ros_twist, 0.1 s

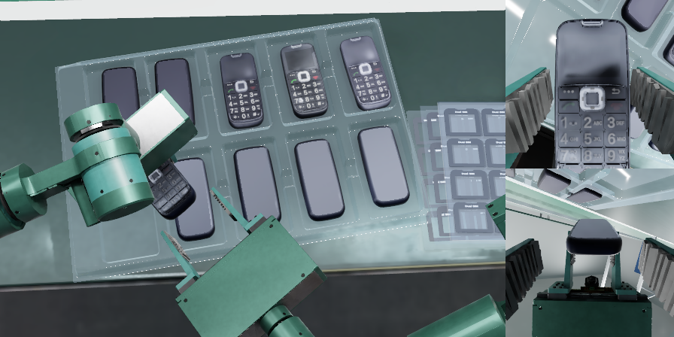R 350 67 124, 80 54 -25, -60 77 -22, 72. L 422 127 116, 25 -5 -97, 61 -77 20, 54. Camera 25 6 1051, 39 -1 -92, -3 -100 0

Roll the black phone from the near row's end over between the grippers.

right_twist: {linear: {x: 0.083, y: 0.070, z: -0.038}, angular: {x: 0.00, y: 0.00, z: 0.00}}
right_gripper: {position: 0.071}
left_twist: {linear: {x: 0.000, y: 0.000, z: 0.000}, angular: {x: 0.00, y: 0.00, z: 0.00}}
left_gripper: {position: 0.043}
